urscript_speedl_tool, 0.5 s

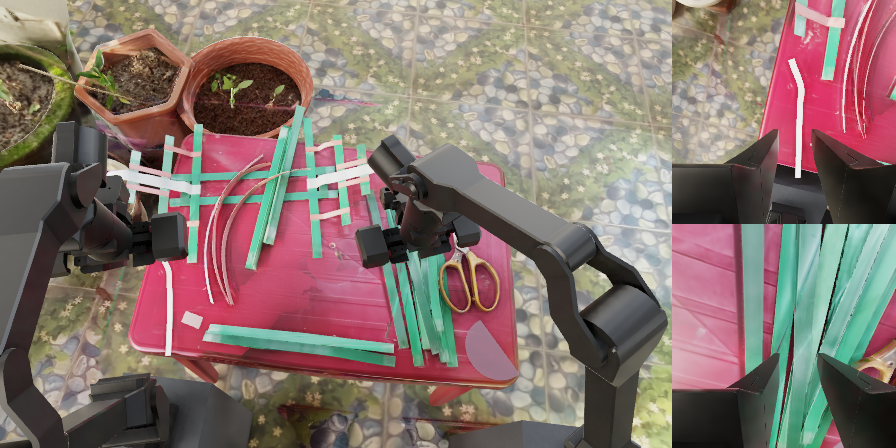R 142 752 310, 2 100 -4, 97 -1 23, 27. L -278 663 265, -1 99 12, 99 -1 16, 23. Camera 794, 2 90 44, 100 -2 0

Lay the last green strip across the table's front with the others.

speedl(in_tool([0.008, 0.001, 0.002, -0.01, 0.00, 0.01]), a=5) # right
rq_move(176) # right
speedl(in_tool([0.000, 0.000, 0.000, 0.00, 0.00, 0.00]), a=5) # left
rq_move(186) # left
